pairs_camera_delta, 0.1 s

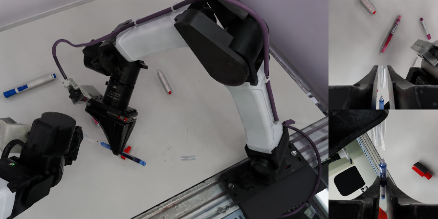R -108 84 694, -34 93 17, 28 -7 96, 9. L -206 54 705, -21 -32 93, 29 -92 -25, 14. Camera 718, 0 -50 -86

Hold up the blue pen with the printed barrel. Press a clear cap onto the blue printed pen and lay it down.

R: position x=+2 y=-1 z=+0 rotation rx=+0.3 ry=+0.0 rz=+0.0 grip=-9 | L: position x=+0 y=+2 z=+1 rotation rx=-0.5 ry=-0.1 rz=+0.1 grip=-14
